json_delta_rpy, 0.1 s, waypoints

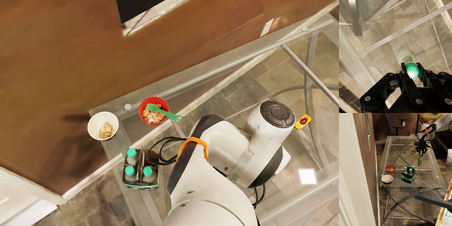R 500 -301 156, -2 3 -100, 100 2 -2, 26. Camera 266 -104 958, 45 1 -89, 2 -100 -1

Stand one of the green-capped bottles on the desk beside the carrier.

{"arm": {"position": {"x": 10.2, "y": -7.8, "z": -3.6}, "rotation": {"roll": -1.6, "pitch": -1.2, "yaw": 0.0}, "grip": 0.00}}
